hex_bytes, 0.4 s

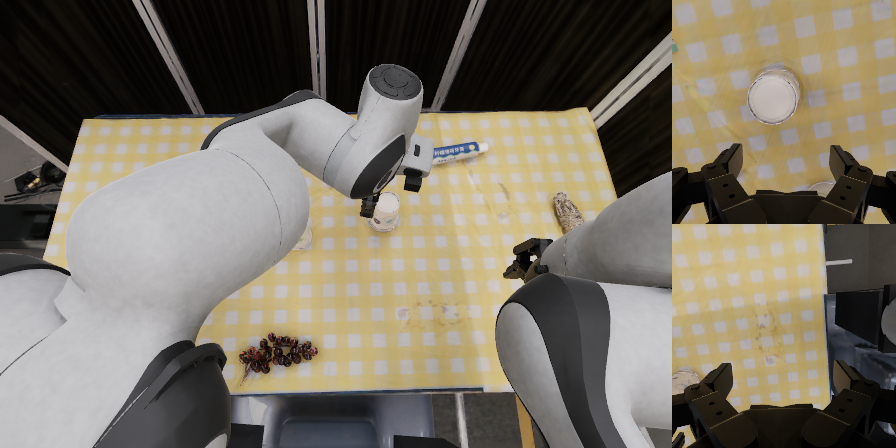R 258 544 88, -1 100 -4, -7 -4 -100, 85. L 74 707 344, -1 100 0, -20 -1 -98, 75. Camera 853, 0 93 37, 100 0 0

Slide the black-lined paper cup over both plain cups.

80080080080080080000656A91F8178008008001DA
